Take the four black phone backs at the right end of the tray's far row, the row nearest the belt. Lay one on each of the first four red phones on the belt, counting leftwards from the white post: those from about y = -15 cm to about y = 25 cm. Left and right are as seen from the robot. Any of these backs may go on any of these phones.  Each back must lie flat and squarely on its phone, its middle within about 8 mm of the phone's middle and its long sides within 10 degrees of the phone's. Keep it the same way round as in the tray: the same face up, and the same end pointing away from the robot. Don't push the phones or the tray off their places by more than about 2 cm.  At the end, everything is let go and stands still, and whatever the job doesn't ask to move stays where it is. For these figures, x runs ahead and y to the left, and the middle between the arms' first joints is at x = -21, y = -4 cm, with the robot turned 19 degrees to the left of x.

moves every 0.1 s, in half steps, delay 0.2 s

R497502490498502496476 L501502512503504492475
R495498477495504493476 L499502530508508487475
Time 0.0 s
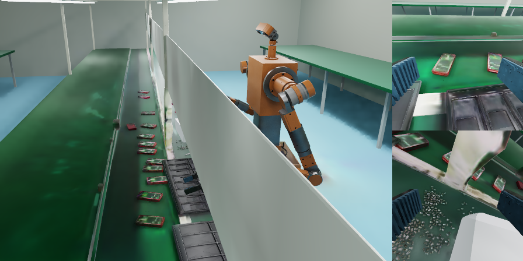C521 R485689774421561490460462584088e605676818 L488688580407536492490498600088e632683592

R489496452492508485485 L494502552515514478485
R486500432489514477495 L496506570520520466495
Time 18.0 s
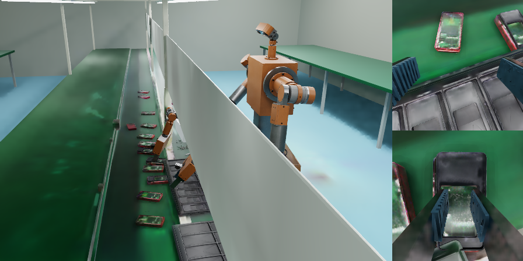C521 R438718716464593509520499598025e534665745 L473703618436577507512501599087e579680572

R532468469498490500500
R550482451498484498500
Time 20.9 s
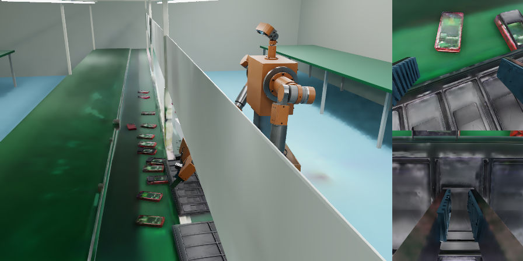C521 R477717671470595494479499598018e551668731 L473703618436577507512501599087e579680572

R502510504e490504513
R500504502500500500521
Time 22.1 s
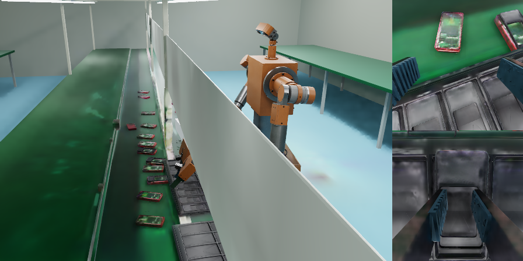C521 R477716672470595495480499598027e549668732 L473703618436577507512501599087e579680572

R424486493500510500510
R408488494500514502510
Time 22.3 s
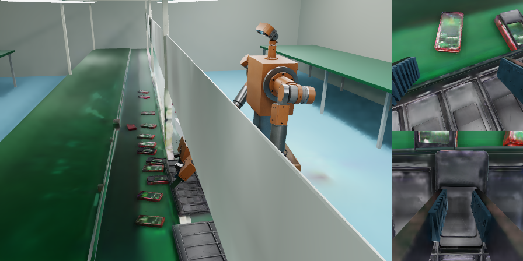C521 R473713671470595496483499598027e545665730 L473703618436577507512501599087e579680572

R402492495500516500510
R418492495500512500510e429436490
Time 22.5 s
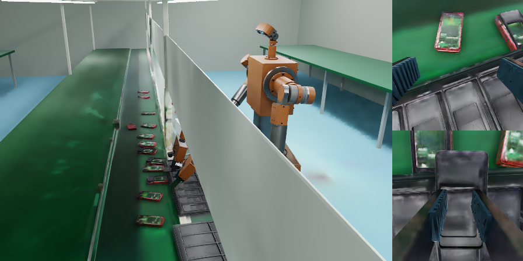C521 R463712671470595497488499599027e538659728 L473703618436577507512501599087e579680572

R434490496502510500510
R452492501502506500510
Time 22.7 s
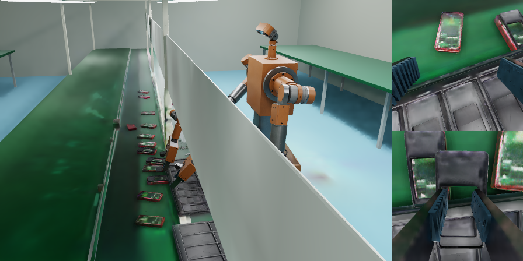C521 R453711670469595498493500600027e531652727 L473703618436577507512501599087e579680572

R470496499500504500510
R480496498500504500510
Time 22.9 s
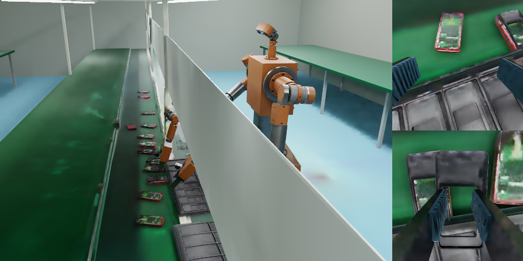C521 R447711670469595500496499600027e526647726 L473703618436577507512501599087e579680572

R492500501500502500510
R496498500500500500510
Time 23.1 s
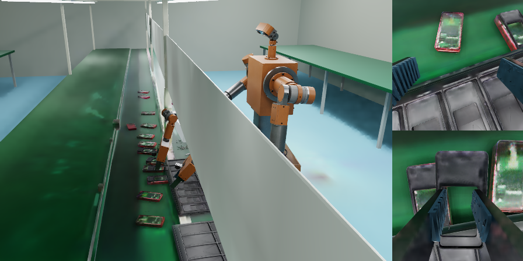C521 R446711670469595501497499600027e524645725 L473703618436577507512501599087e579680572

R498500500500500500510
R500500500500500500510
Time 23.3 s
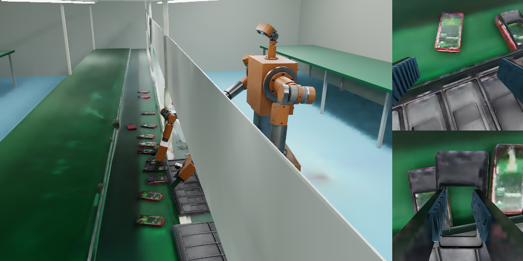C521 R445711670469595501498499600027e523644725 L473703618436577507512501599087e579680572

R500500500500500500510
R500500500500500500510
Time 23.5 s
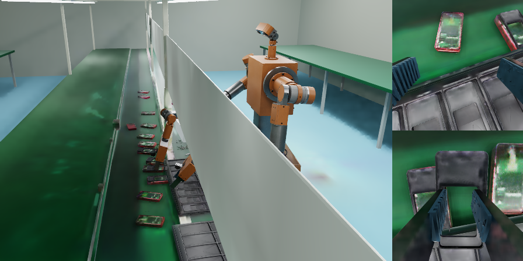C521 R445711670469595501498499600027e523644725 L473703618436577507512501599087e579680572

R500500500500500500510
R494502515500500502510
R488504533500500504510
R479510562499502506510
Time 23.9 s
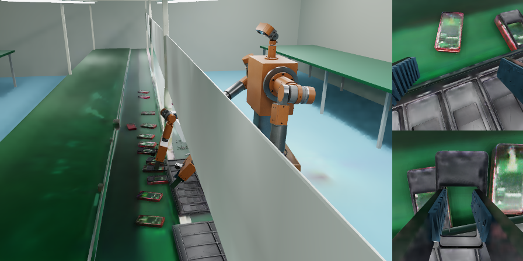C521 R445710670468595499497500600027e524645726 L473703618436577507512501599087e579680572

R472516587501502506510
R473514581501502506510
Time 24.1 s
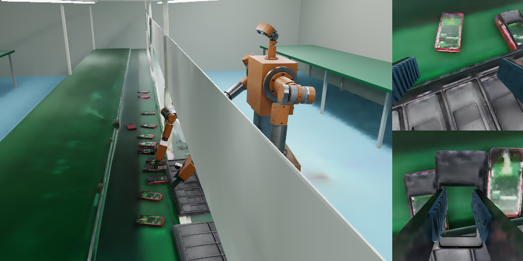C521 R442711676466594499498500600027e524649730 L473703618436577507512501599087e579680572

R478512568499502506510
R485520547500502504510
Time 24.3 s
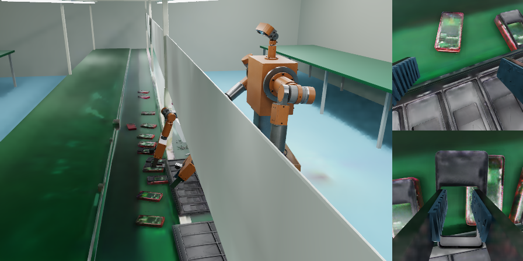C521 R439712686464593501499499600027e525654736 L473703618436577507512501599087e579680572

R489530529502502502510
R497528512500500500510
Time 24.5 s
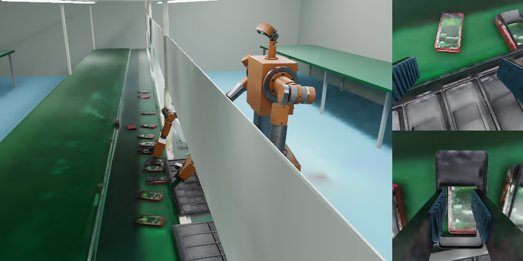C521 R438714691463593500499500600027e526657739 L473703618436577507512501599087e579680572

R504526500500500500510
R508516499500500500510
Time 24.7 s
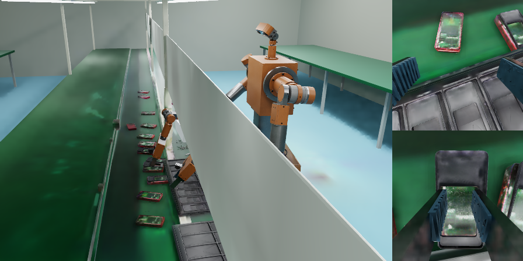C521 R437717692462593500500499600027e526658740 L473703618436577507512501599087e579680572

R508506499500500498510
R500502496500500498510
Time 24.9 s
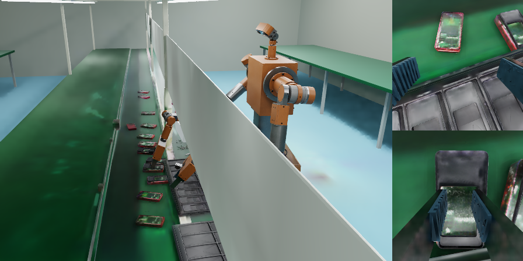C521 R437719692462592500499499600027e526658740 L473703618436577507512501599087e579680572

R493500493500500500510
R493500493500500500510
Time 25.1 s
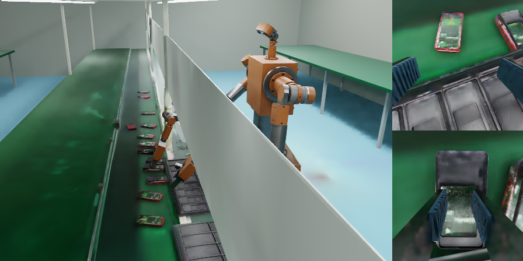C521 R437719692462593500499499600027e526658740 L473703618436577507512501599087e579680572

R496500496500502500510
R498498498500502500496
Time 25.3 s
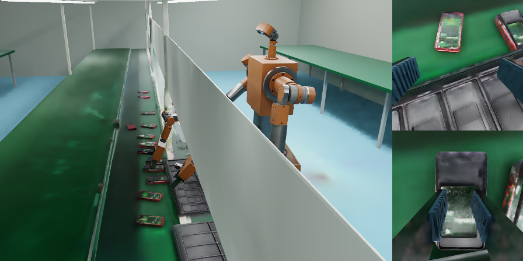C521 R437719692463593501499499600027e526657740 L473703618436577507512501599087e579680572

hold
hold
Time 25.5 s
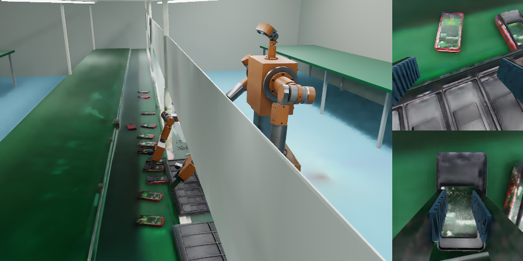C521 R437719691463593501500499600027e525657740 L473703618436577507512501599087e579680572

hold
hold
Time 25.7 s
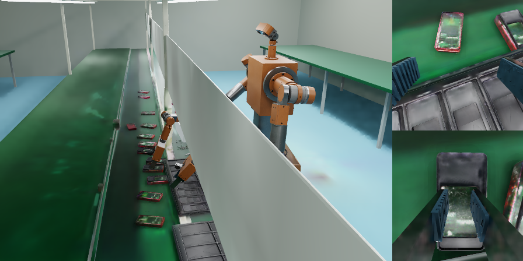C521 R437719691463593501500499600024e525657739 L473703618436577507512501599087e579680572

hold
R500488500
R500476498
R510464503500498504500
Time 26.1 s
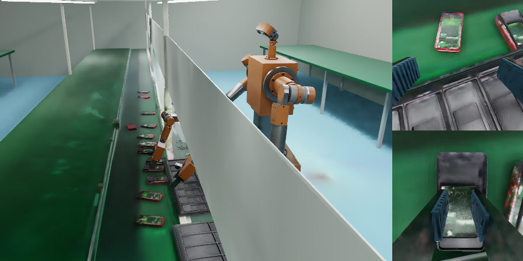C521 R437719692463593501500499600024e525657739 L473703618436577507512501599087e579680572

R519456508
R546466521499498510500
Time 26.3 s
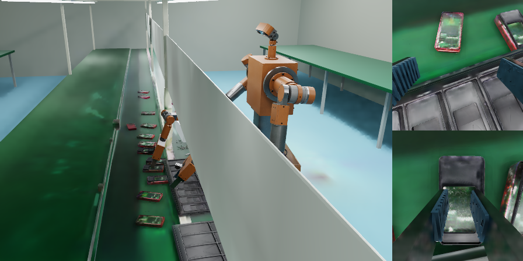C521 R437714691462592500500500600024e526657740 L473703618436577507512501599087e579680572

R573480532498496516500
R594484541498494518540
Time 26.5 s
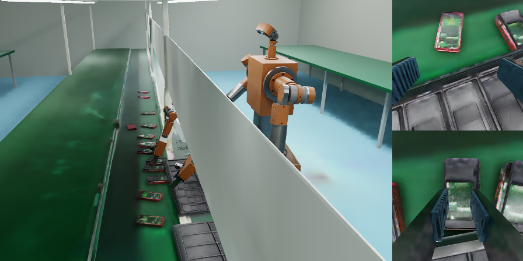C521 R442709692458591499499500600024e531662742 L473703618436577507512501599087e579680572

R609484549500494520540
R611486547500492520540
